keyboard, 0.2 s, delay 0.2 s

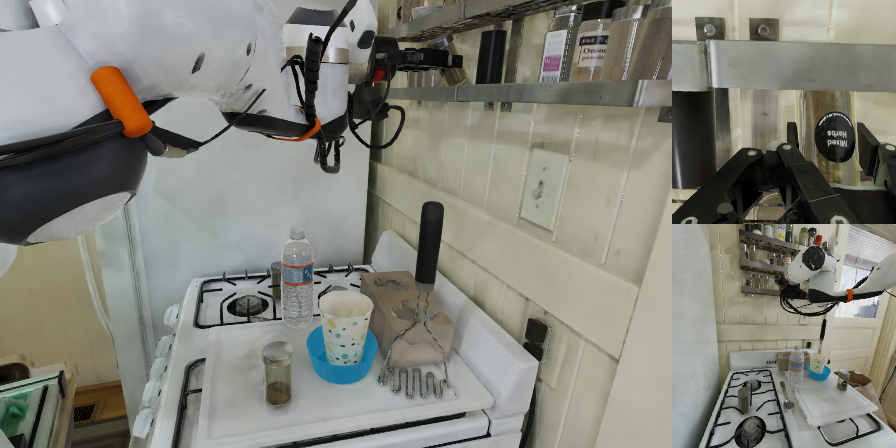R 205 -56 767, 96 0 27, -27 2 96, 42. Camera 513, 1 32 95, 100 -3 0

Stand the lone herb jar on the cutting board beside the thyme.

> a22 r14 s7 k1 j2 x40
